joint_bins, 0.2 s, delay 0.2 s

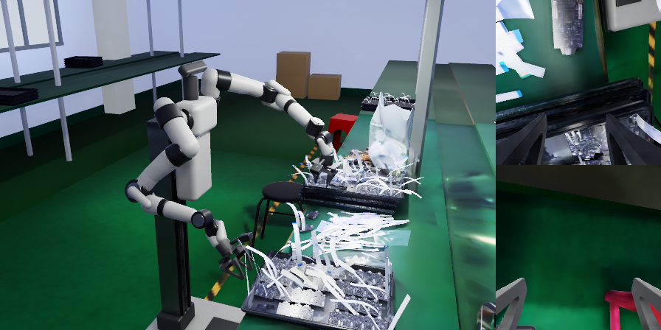R joints 48 28 16 -137 6 36 -3, 379 -306 -52, 75 -12 -65, 3 -98 21, 89. L joints -71 33 -75 -75 0 20 -75, 541 161 132, -12 1 -99, -97 21 12, 49. Torso joints 695. Base. Camera 871 -1575 846, -33 88 -34, 93 36 0

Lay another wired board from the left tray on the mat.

128 128 128 128 128 128 128 253 133 131 134 135 125 129 125 137 128 128 128 128
